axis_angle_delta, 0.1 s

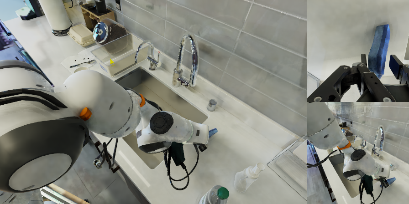R 493 -379 60, 46 -41 -79, 67 74 0, 43. Camera 71 -327 762, 58 24 -77, 39 -92 0

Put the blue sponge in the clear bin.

position: 0.0 -0.1 0.0; rotation: 0.44 0.71 0.55 0.1; gripper: 0.3
